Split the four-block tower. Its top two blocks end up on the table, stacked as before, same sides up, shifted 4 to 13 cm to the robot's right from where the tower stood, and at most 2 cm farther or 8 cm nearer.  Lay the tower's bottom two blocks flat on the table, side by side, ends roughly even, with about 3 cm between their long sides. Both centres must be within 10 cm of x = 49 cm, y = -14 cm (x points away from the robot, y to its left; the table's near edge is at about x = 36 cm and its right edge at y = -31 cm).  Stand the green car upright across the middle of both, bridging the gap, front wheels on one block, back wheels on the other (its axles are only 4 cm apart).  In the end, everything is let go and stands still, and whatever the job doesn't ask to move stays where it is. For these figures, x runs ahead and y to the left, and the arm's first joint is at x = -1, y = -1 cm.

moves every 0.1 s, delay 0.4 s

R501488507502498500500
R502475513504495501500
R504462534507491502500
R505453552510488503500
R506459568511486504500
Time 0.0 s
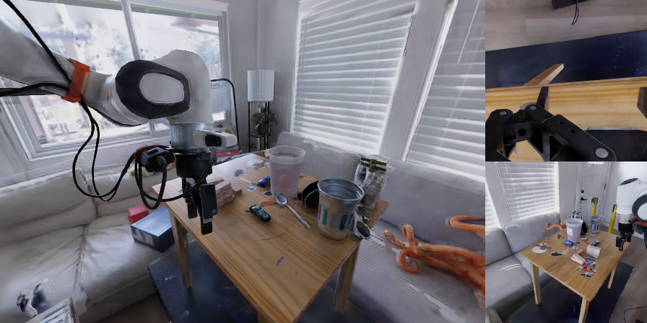C523 R473578335502597475446522582088e386480274

R508470579511484505500
R510485584510484506500
R512495587509484506500
R513500575508487505500
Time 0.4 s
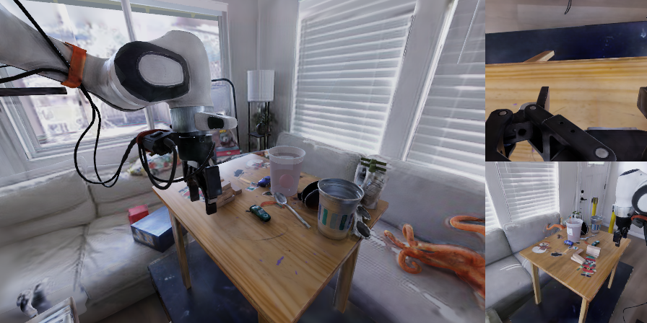C523 R475567347504599485439514578088e388480275

R513501563507489504500
R510499540505493503500
R507497524503496502500
R505495513502498501500
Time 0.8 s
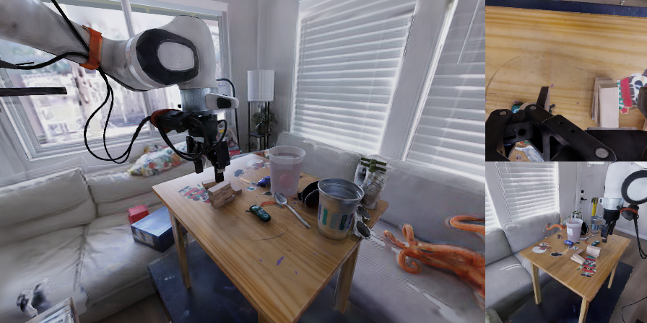C523 R476564370502600496427504568088e396479282

R502494509
R501494507
R500495506
R500497505
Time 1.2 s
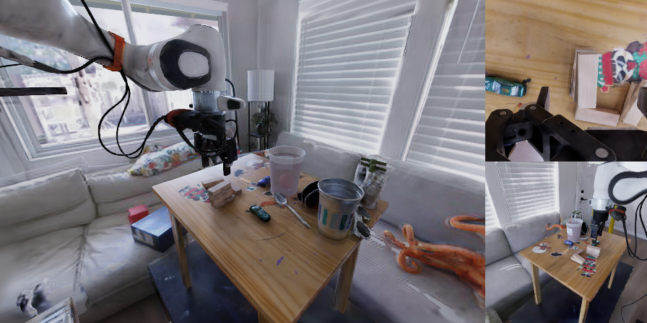C523 R478565378500600499424501565088e401479288

R500499503
hold
hold
hold
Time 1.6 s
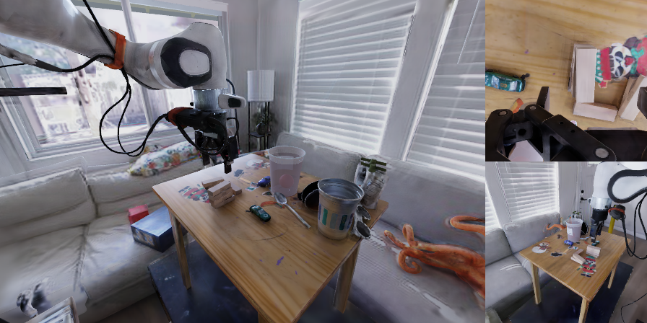C523 R479563380500600500424500565088e402479288

hold
hold
hold
hold
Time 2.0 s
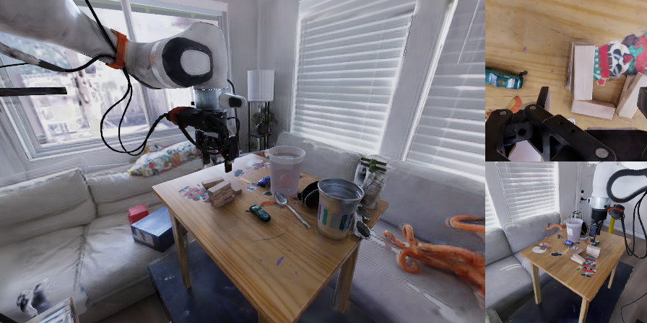C523 R479564380500600500423500564088e402480289

hold
R500508499500499500467
R500517499500499500467
R500527499500499500470
R501534499500499500481
R502534499501499499491
R502530499
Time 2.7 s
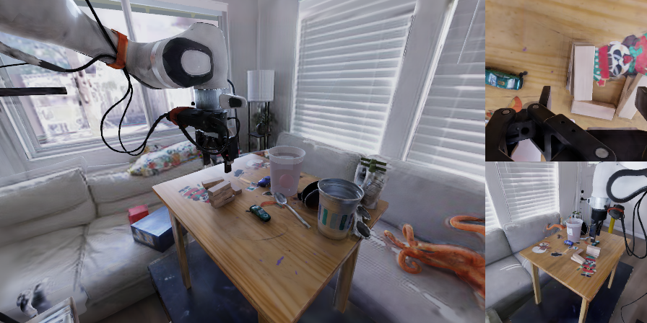C523 R479564380499600500423500564074e403480289

R502525499
R502520499
R502516499
R502515498
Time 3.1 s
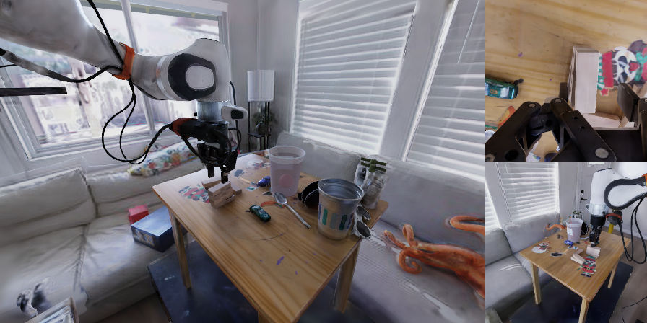C523 R478573380498600498422499563054e404480291

R502514498
R502514498
R502514498
R503511499
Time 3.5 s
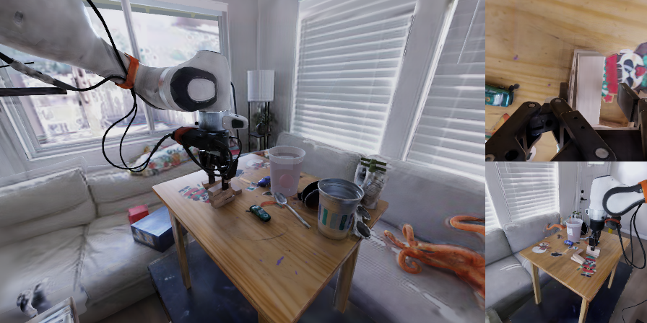C523 R478577380498600498422499563054e405480292

R503509499
R503506499
R503505498
R502505498
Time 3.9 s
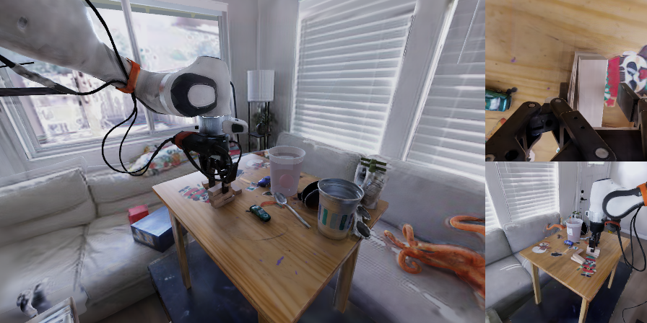C523 R478580380498600498422499563054e406480292

R502505498
R502504497
R501502497
R501499497
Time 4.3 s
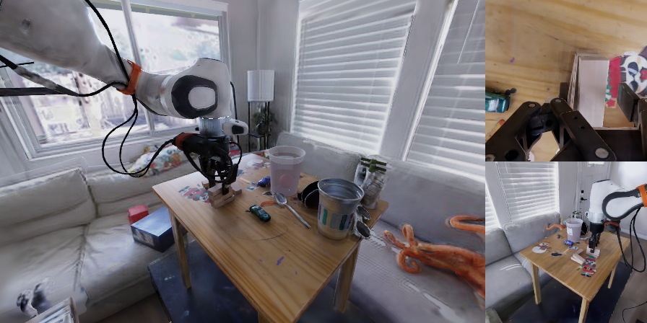C523 R479581380498600499422499563054e406480292

R501498497
R501497497
R501497497
R500498498
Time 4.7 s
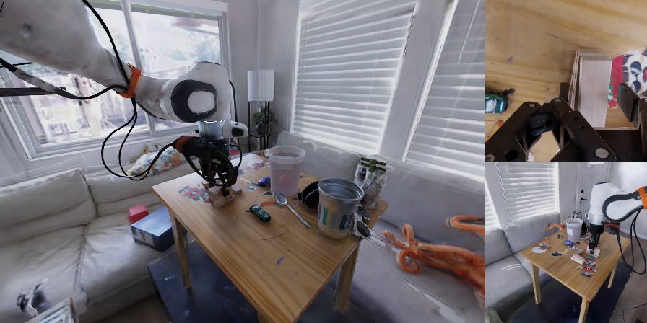C523 R479582380499600500422499563054e406480292

hold
hold
hold
hold
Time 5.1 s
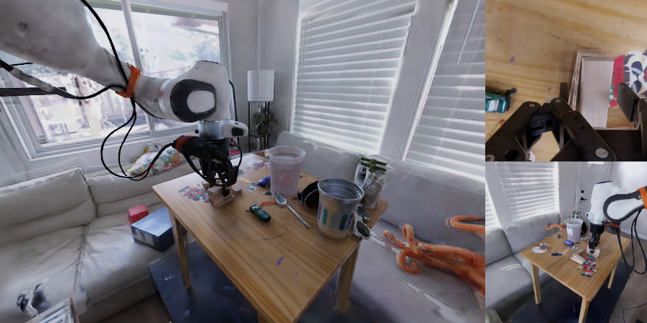C523 R479581380500600500422499563054e405480292

hold
R501501500499500500460
R501501500499500500460
R501501500499500500460
R500500500500500500460
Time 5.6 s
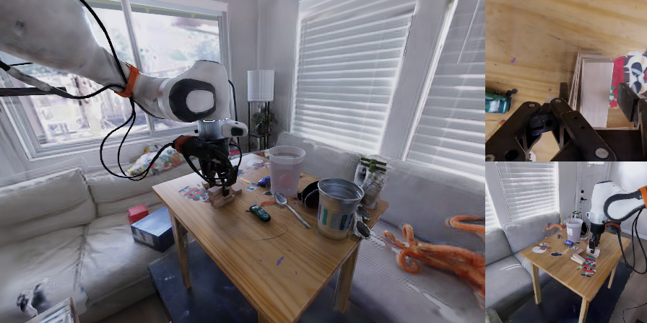C523 R479581380500600500422499563054e405480291

R500501500500500500470
R500501500500500500475
R502493495500500500475
R505486490500500500475
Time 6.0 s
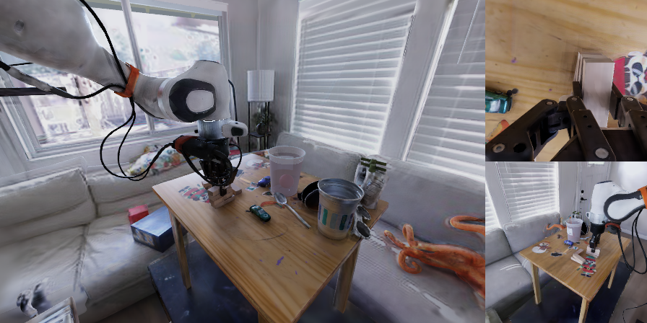C523 R479581380500600500422500563025e405480291

R511485477
R515485465
R517487457
R515497456
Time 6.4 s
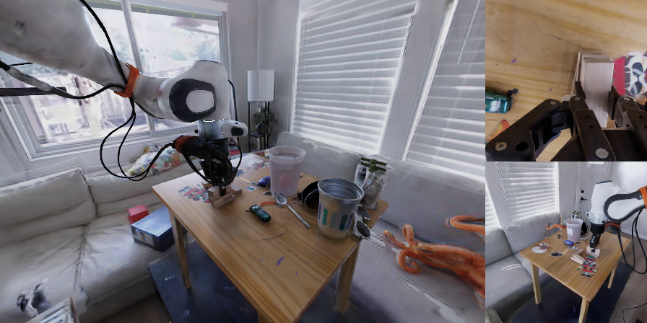C523 R479581379500600500422500563025e405480291

R512505460
R508509466
R505508477
R503510487
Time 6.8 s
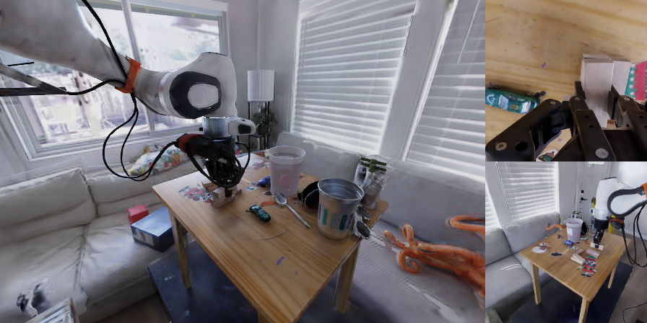C523 R486578369500600500423500563025e403480288

R501511494
R500512497
R501512497
R502510498
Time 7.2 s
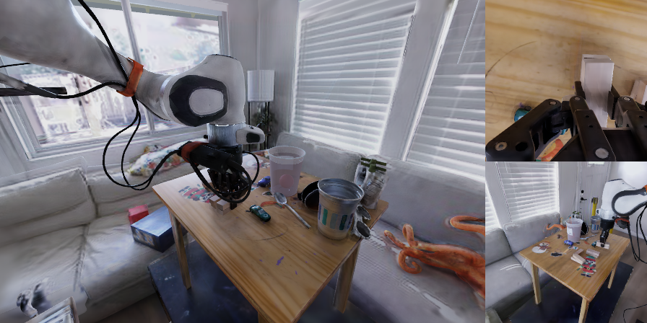C523 R488581361499600499423500563025e403479286

R503510498
R504509499
R504510499
R505508500
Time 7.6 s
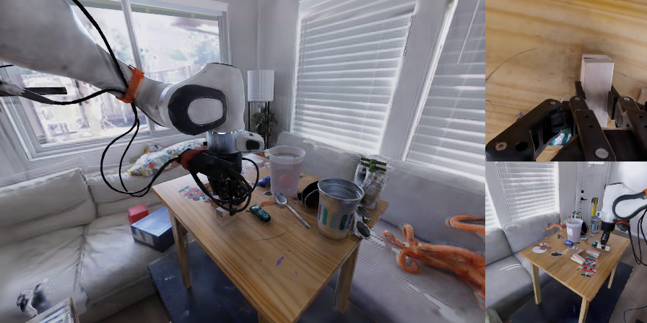C523 R487585360499600499422500563025e403479286

R505506500
R505504501
R505502501
R505501501
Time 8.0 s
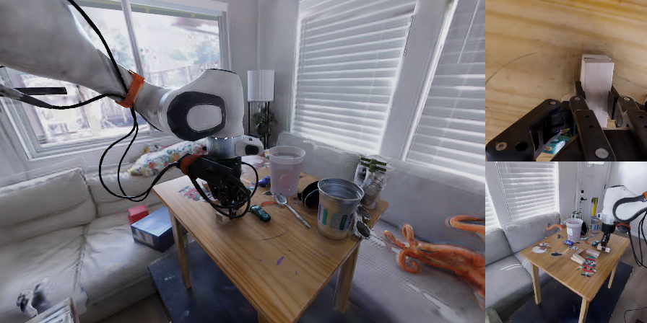C523 R487587359499600499422500563025e403479286

R505501501
R504501501
R503501500
hold
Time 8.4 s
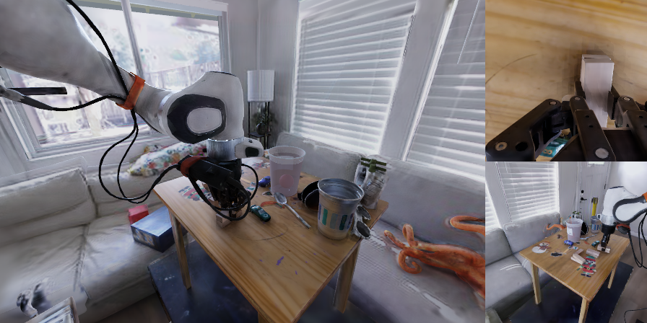C523 R487588359499600500422500563025e403479286

hold
hold
hold
R500500501500500500530
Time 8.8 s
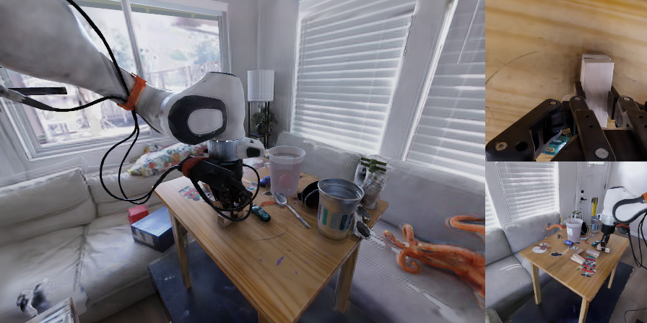C523 R488588359500600500422500563025e403479286

R500499501500500500530
R499486502500500500530
R499473503500500500521
R494464512499500500511
R487458520
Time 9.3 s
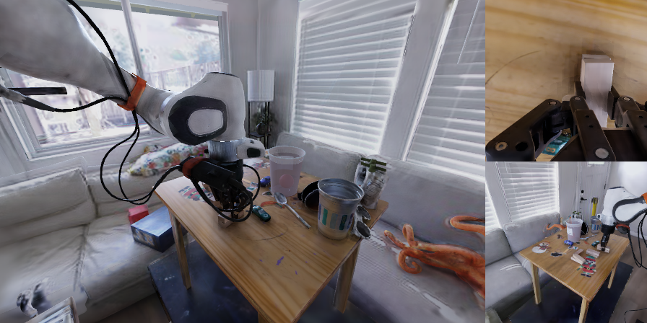C523 R489588359500600500422500563033e403479286

R476466539
R468477554
R467488553
R472496547498502503500
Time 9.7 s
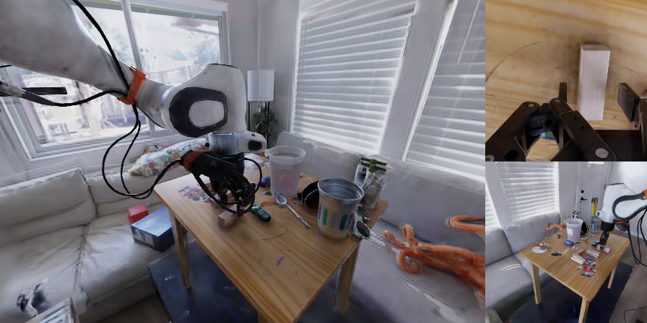C523 R489582361501600501422500562055e403479286

R483500530498503503500
R491500516498503503500
R495499507499503503500
R495498504499503503500
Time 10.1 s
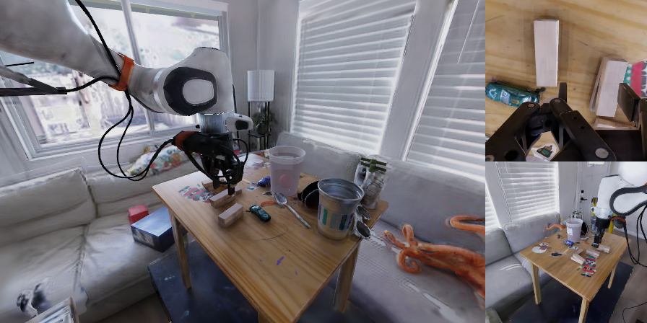C523 R481576376502600501421501561055e402479288

R494497503499503503500
R494497503499503503500
R494498503499502502500
R495499504
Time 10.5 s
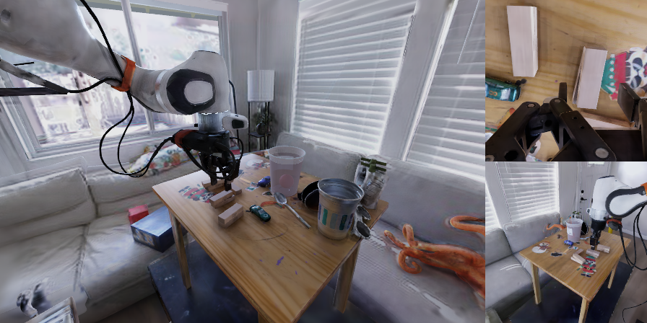C523 R481577379502600501421501561055e404480290

R495500504
R497500503
R498500501
hold
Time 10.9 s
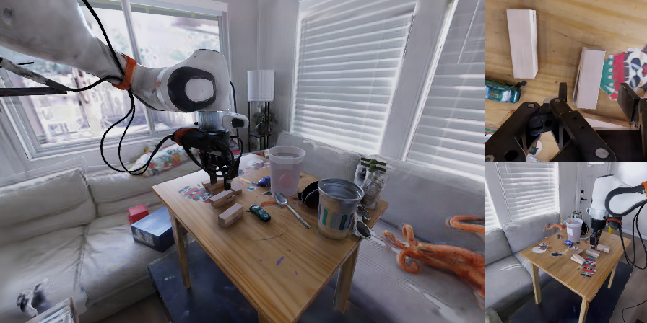C523 R480576379501600500422501563055e404480290

hold
hold
R500507499500501500500
R501513499500502500500
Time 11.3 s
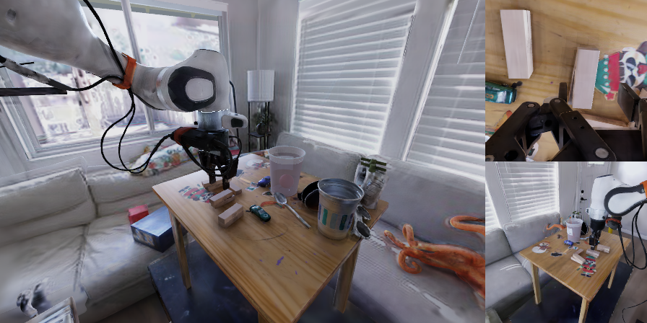C523 R479576380500600500422500563055e404480291

R501516499
R502518499501502500500
R502517499
R503516499502502498500
R503514498502502498500
R503514498502502498500
R504513497501502498500
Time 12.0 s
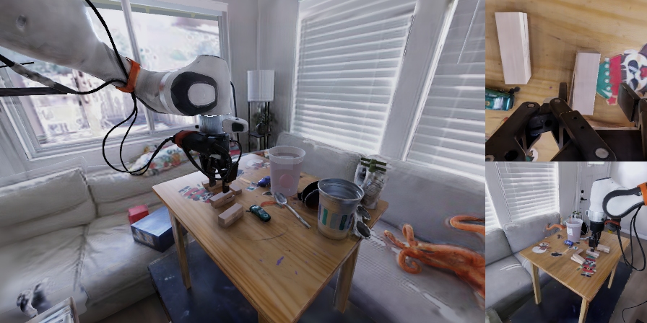C523 R479580380498600498423500564055e406480292

R504512498
R504509498
R504507498
R504505497502500498500
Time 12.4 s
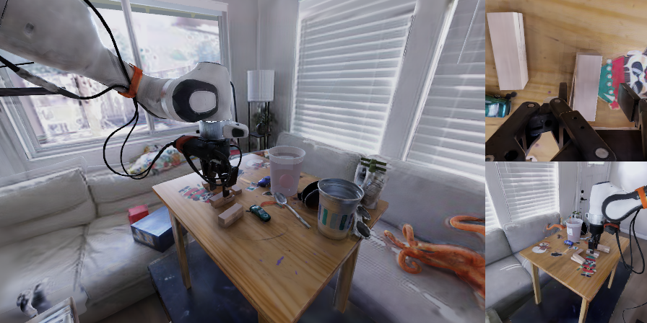C523 R479583380498600498425500566055e406480293

R504504497502500498500
R503503496
R502502496
R501500496
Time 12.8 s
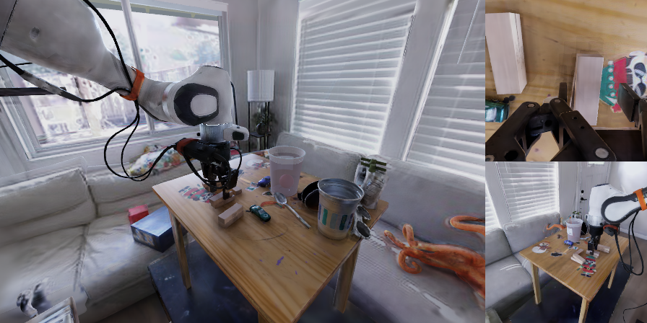C523 R479584380498600499425499566055e407481293

R500498497
R500497498
R500497498
R500498499
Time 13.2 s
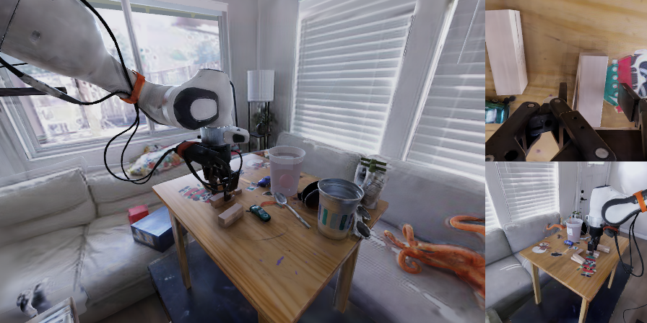C523 R480586380499600500425499567055e407481293

hold
hold
hold
hold
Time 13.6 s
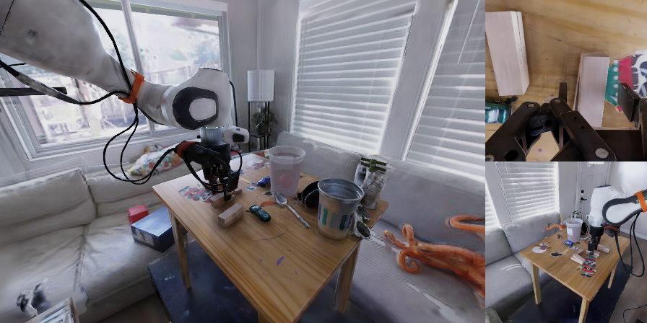C523 R480585379500600500426500567055e406480293

R500501500500500500460
R500501500500500500460
R500500500500500500460
R500500500500500500460
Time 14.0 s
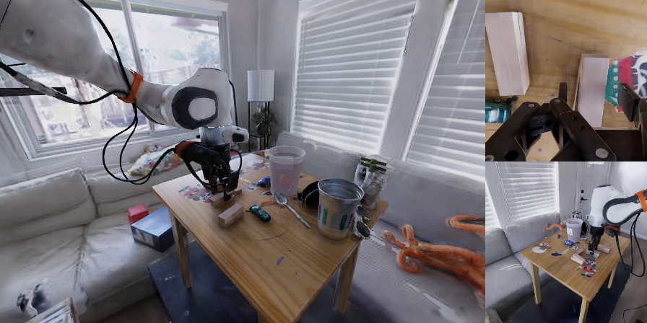C523 R480585379500600500425500566055e406480293

R501500500500500500469
R501500500500500500476
R502490497500500500476
R504480495500500500476
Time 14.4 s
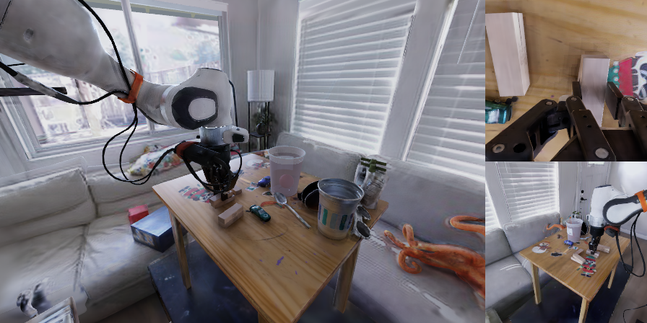C523 R480585379499600500425500566024e406480292

R511477483
R517477471
R519482467
R521488463
R521494461
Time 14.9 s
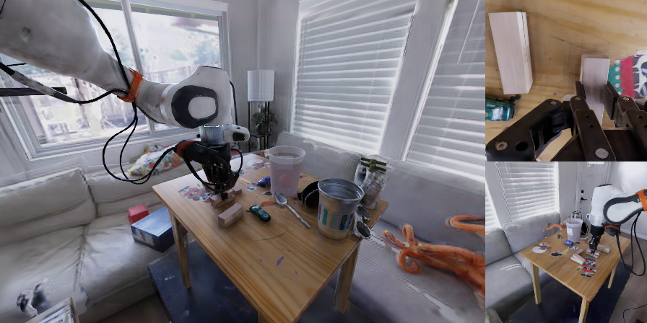C523 R481583378500600501425500566024e405480291

R520498459
R513499469
R513499468
R514498466
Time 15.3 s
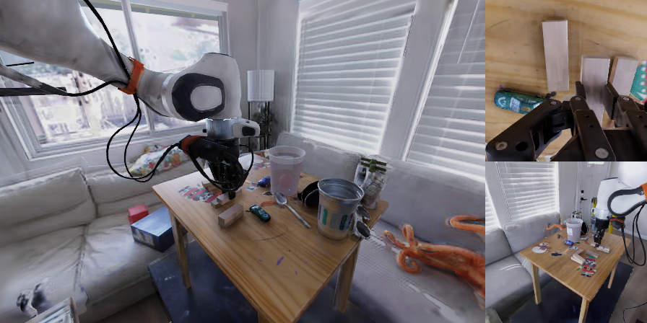C523 R489579368500600501425499566024e404480288

R518498461
R513498468
R514498467
R515498466
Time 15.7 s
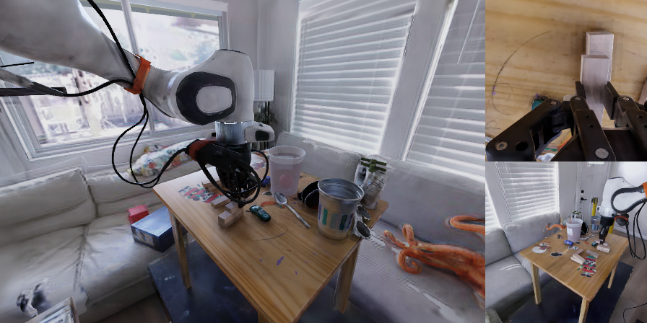C523 R495579358500600502425499566024e404479286

R519498461
R514498469
R513502470
R512506474
